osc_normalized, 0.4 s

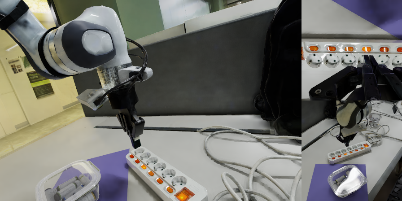R 516 -26 125, -1 0 -100, 48 88 -1, 0. Camera 178 -322 352, 82 52 -25, 47 -85 -22

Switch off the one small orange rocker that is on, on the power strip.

[-0.002, -0.003, 0.111, -0.003, -0.014, -0.001, 0.03]
